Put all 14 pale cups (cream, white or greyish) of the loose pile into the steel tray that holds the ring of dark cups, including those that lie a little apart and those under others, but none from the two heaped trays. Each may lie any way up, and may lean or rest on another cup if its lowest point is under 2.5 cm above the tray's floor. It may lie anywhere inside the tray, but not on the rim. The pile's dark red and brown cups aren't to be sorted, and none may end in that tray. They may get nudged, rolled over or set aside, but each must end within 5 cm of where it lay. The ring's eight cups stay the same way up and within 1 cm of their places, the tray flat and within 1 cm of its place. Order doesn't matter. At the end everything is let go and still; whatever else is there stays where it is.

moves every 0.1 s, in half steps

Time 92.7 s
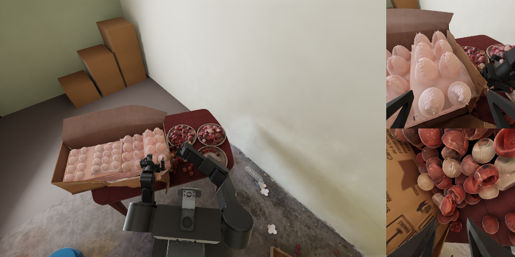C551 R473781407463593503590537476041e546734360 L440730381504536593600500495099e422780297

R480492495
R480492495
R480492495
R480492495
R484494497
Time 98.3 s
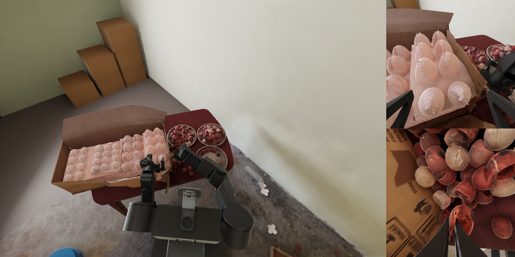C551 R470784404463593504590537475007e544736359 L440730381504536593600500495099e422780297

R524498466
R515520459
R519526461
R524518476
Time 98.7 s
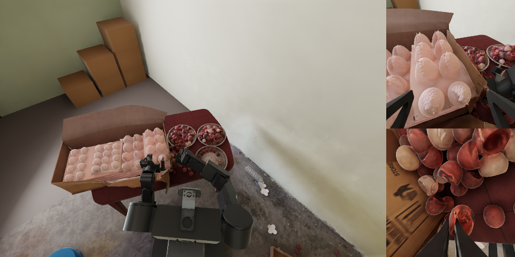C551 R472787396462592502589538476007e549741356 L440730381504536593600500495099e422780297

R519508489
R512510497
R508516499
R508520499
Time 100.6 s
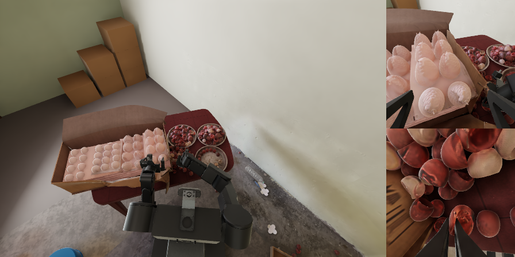C551 R474792395462592503590538477007e551745354 L440730381504536593600500495099e422780297

hold
hold
R500498500500498500535
R500498500500498500535
R500498500500500500523
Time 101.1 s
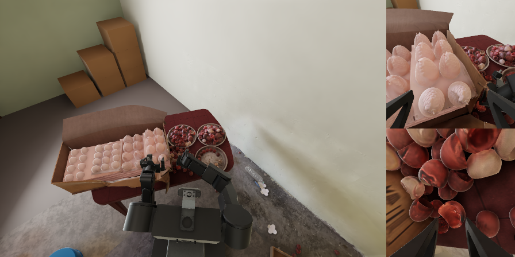C551 R474792395462592503590538477037e551745354 L440730381504536593600500495099e422780297

R500498500500500500505
hold
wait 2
R505462508
R509428513
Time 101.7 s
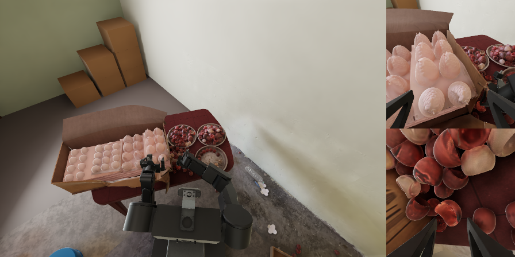C551 R476791394464593501590535475041e552744354 L440730381504536593600500495099e422780297

R498430530518486503500
R482450531531472508500
R483486513527472506500
R491496513524474504500
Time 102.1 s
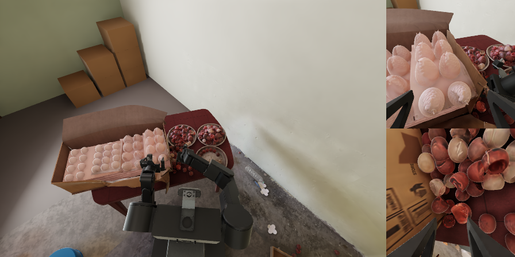C551 R473782400458590511591542497041e555739357 L440730381504536593600500495099e422780297

R489496515524472504500
R487494515526472504500
R487494517526474504500
R489492519524474504500
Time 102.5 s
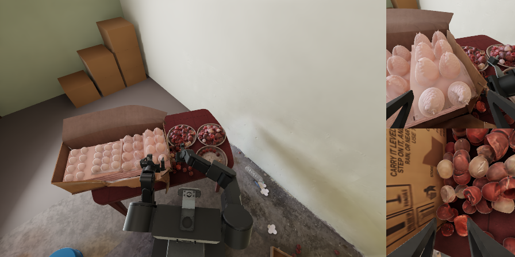C551 R470781403451585518586544525041e558738357 L440730381504536593600500495099e422780297

R489492521524474502500
R492490525526474502500
R496490532528476502500e510492501
R500492534528478502500e510494501
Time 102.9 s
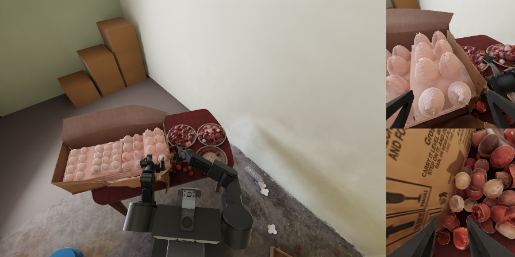C551 R466780406444579523576539551041e560737357 L440730381504536593600500495099e422780297

R496496528522478504500
R496496530524478504500
R498496534526478502500
R501494536526478502500
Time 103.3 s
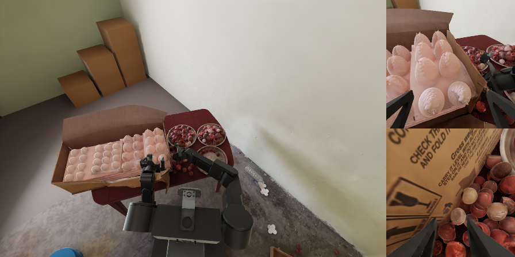C551 R463779409434571525562532572041e561736358 L440730381504536593600500495099e422780297

R501494536526478502500
R500496534526478500500
R500498534526478500500
R496496534526476502500
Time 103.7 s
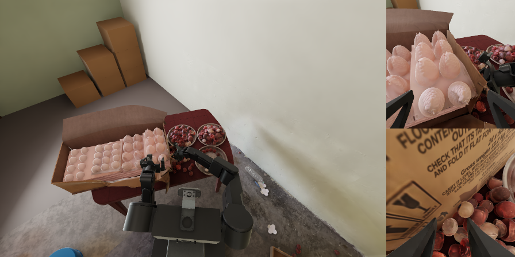C551 R461778413427564525545518588041e560732360 L440730381504536593600500495099e422780297

R492496531526476502500
R490496529526478502500
R479500522518484503500
R475502514508490499500
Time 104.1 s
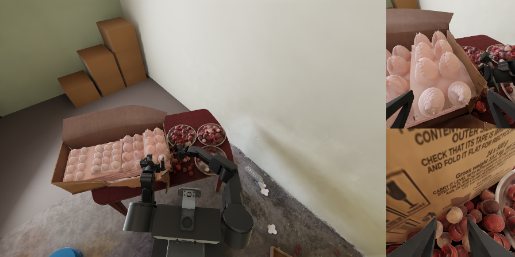C551 R462780417423559523532505595041e558728362 L440730381504536593600500495099e422780297

R477504510506494500500
R479500512508494501500e470498504
R479500512506494502500
R475500512504496504500
